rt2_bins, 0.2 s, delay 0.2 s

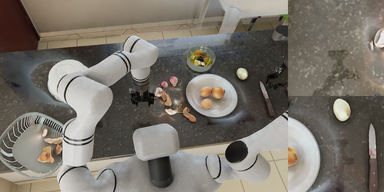R 273 -478 163, 0 -1 -100, -12 -99 1, 20. L 302 14 99, 6 -3 -100, -16 -99 2, 42. Camera -137 69 883, 52 -7 -85, -13 -99 0

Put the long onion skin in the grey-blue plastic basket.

0 128 128 128 128 128 128 172 129 113 128 127 127 129 76
